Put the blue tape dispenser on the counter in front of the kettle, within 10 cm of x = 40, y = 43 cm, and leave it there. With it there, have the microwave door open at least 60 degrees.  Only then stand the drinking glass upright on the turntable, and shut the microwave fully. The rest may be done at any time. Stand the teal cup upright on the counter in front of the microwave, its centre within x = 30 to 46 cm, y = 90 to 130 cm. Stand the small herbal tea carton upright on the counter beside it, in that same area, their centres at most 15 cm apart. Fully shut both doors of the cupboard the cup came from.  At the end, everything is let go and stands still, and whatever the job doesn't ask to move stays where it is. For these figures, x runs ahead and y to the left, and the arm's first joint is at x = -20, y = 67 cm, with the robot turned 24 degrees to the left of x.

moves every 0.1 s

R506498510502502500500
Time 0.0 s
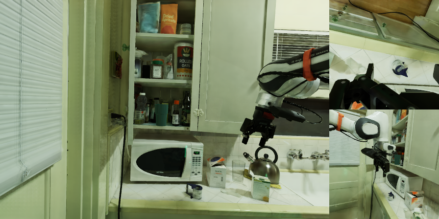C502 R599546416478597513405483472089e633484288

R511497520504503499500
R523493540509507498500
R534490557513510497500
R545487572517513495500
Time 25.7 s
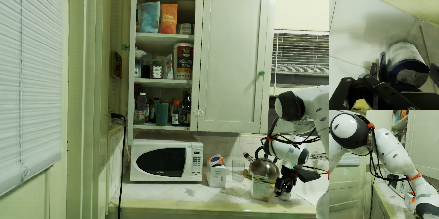C502 R679626470493598517407500462085e627497378

R501478499500500500509
R500461499
R498448497
R489443493499501503500
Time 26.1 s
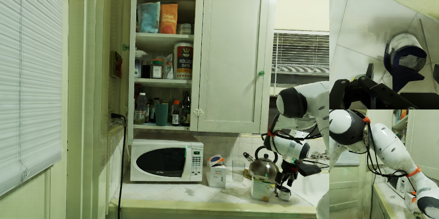C502 R680616472495598519407502463089e626494374

R481443490499503504500
R468445487498504504496
R457446484498505504500
R441448483498505504493
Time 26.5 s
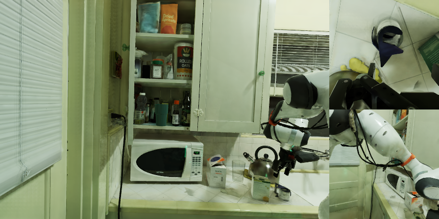C502 R672599471493598520405500468085e624486363

R429449482499506504500
R418455482499506503500
R412460482500506502500
R408468484500506502500
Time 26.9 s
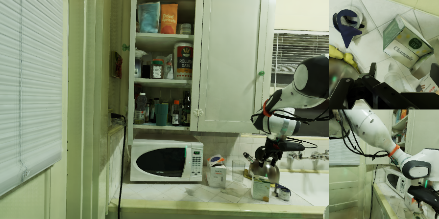C502 R648586469492597521404497474082e620479349

R407475487501506501500
R409483492502506499495
R410488496503506498495
R411495499504506498494
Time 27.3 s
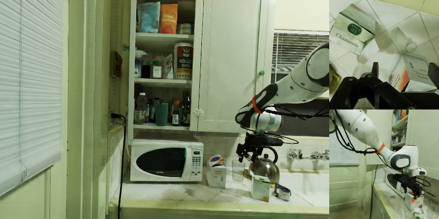C502 R618580467492597523402497479076e618476340

R411499502504506498500
R413504505505506498500
R413507508505505498500
R414512512506505498500
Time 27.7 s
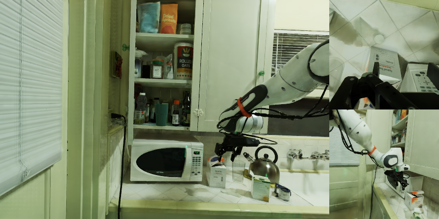C502 R589580466493596529401498484075e614476339

R414516516507505498500
R419520521508505498500
R423522525509505498500
R435521530509505499500
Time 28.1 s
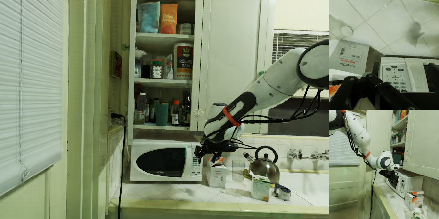C502 R564584467495593537401500488075e608478344

R443520534510504500500
R458518537510504500500
R468517539510503500500
R479520546508502500500
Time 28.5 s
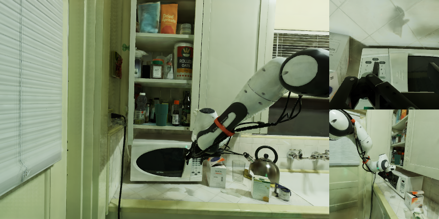C502 R551587472495589545400499491075e602481350

R487522553506502500500
R493523558504501499500
R495523560503501498500
R496520553
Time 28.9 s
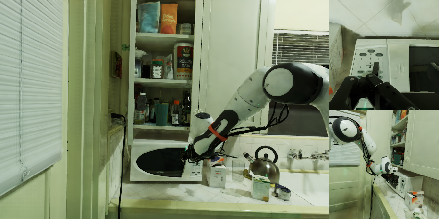C502 R548592483495587549400499492075e598486359

R496516546
R498512535
R499509525
R500508518
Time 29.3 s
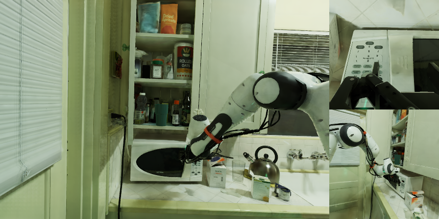C502 R547594492496586551400500493075e595490365

R501507513
R501507511499499499460
R501508511499499499460
R501508510498499499460
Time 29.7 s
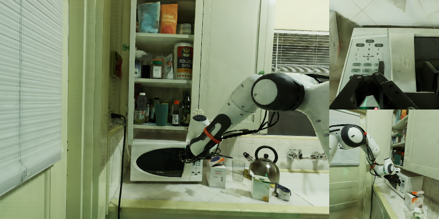C502 R547595493496586551400500492056e594491366

R500506507498499499460
R500504503499500500460
R502502502499500499460
R502502502499500499460
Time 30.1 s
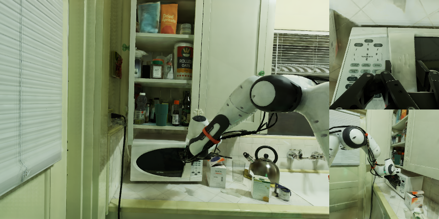C502 R546596494495586550400499492043e594492367

R502502502499500499460
R502502502
R502502502
R501501493500503499490
R501501484500506499490
R498501465500513499490
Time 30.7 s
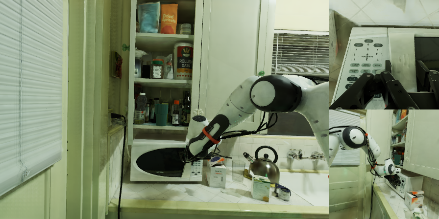C502 R546596494496586551400500493043e594491366

R495501446500519499490
R490501425499525500490
R485501408497528501490
R477501400497529502490
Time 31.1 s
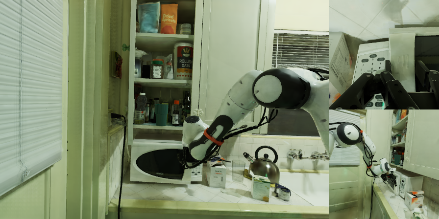C502 R545596481509586550401502514043e591488359

R472501402499528502490
R467501413500525502490
R465501424501522502490
R467501438502518502490
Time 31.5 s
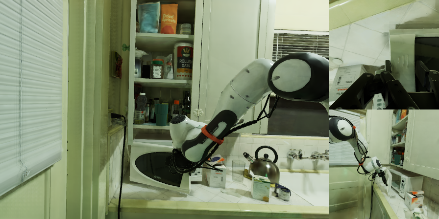C502 R538596458522587544409502540043e591483349

R470501449502515502490
R476501462503511502490
R480501471502508502490
R486501482502505502540
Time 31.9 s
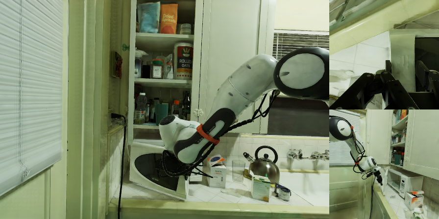C502 R532596448527587542414502550043e590483346

R490502489502503502540
R493502493502502502540
R496501495501502502538
R499494495501497501529
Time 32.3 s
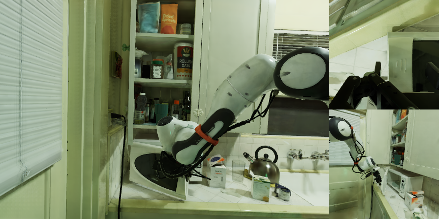C502 R530596446527587542414502551070e589483346

R500486494501492501519
R501473491501482501509
R503461488501474501500
R510453487501467501500
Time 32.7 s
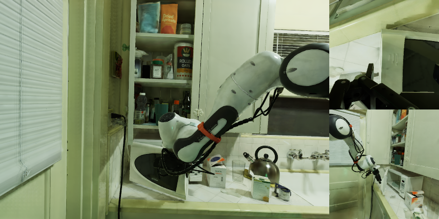C502 R527591446519587546407501537089e593481343

R517450487501464501500
R526452493500463501500
R530457497499463501500
R531465500498467501500
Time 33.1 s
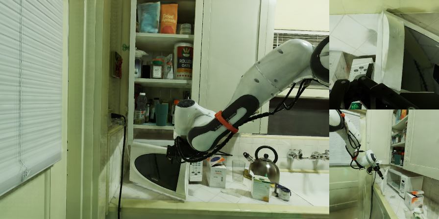C502 R531577448502587549400501502089e605477337

R528471501498470501500
R519480502497473501500
R510487503497475500500
R498495505496477500500
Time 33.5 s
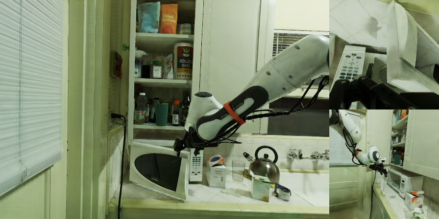C502 R536570452490588545403501476089e612476335

R488501508496478500500
R481503508497482499500
R478505510498485499500
R478506504499490499500
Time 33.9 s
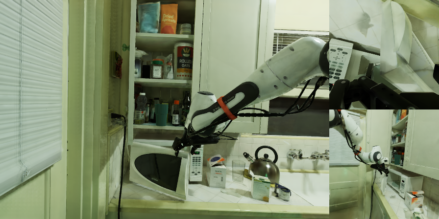C502 R532570453482590539408499460089e610476337

R479506497499493499500
R478505486500497499500
R475503476500500499500
R467501463500503500500
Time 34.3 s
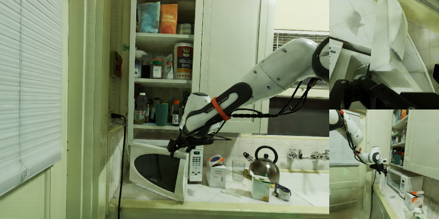C502 R525571450481590538410500456089e607477338

R461500454500506500500
R456501448500507499500
R455501447500508499500
R455500451500509499500
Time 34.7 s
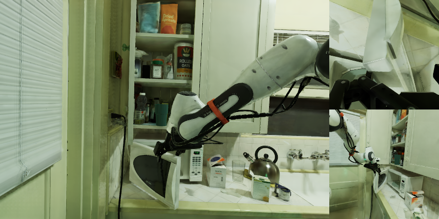C502 R509572436482590539408499461089e604477336

R455498458500509499500
R459498469500509498500
R463499477501508498500
R472500486501507497500
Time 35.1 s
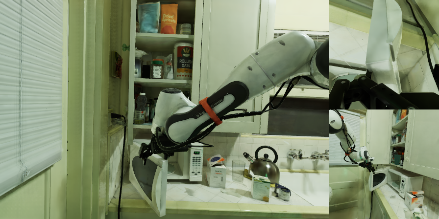C502 R495571424484591539406497466089e600477335

R480501492502506497500
R490500498502505497500
R498499501502504498500
R503499502502503498500
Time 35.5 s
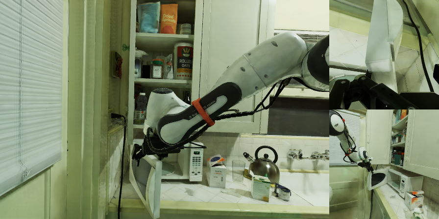C502 R490572423485591539405498469089e596478336

R505498501502502498500
R506498501502502498500
R506498501501502498500
R505498500
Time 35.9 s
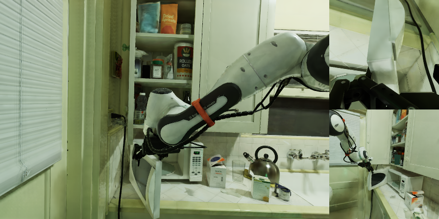C502 R491572423486591540405499470089e596478336

R504498499
R503499499
R502499499
R502499499
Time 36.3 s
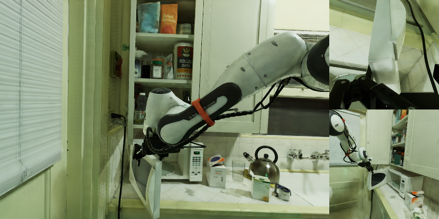C502 R491572423488591541404500471089e596478336

R502499499
R502499499
R501499499
hold
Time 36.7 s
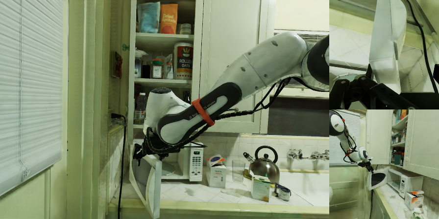C502 R491572423488591541404500471089e596478336

hold
hold
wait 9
R507495492
R514490485
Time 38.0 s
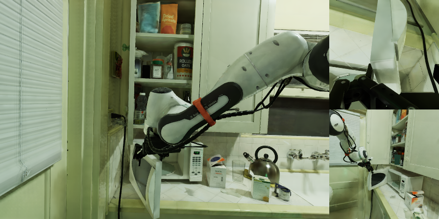C502 R492571423488591540404500471089e596478336

R524484476
R531480470
R531481471502499499500
R528484474503498498500
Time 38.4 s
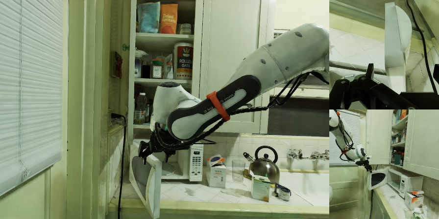C502 R499566416488591540405501469089e606476332

R527490481505493495500
R526496487507489492500
R533503495509483486500
R541509501511477482500
